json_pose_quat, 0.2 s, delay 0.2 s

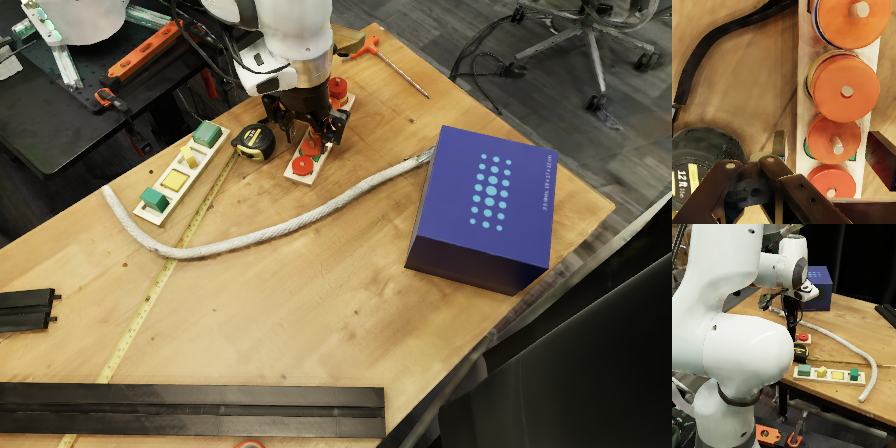R 538 66 32, -1 1 -100, 95 32 -1, 53. Camera 878 -259 644, -29 34 -89, 76 65 0
{"arm": {"position": [0.538, 0.066, 0.032], "rotation": [0.005, -0.583, -0.812, 0.000], "gripper": 0.053}}

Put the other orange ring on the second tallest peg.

{"arm": {"position": [0.544, 0.066, 0.028], "rotation": [0.004, -0.581, -0.814, 0.002]}}
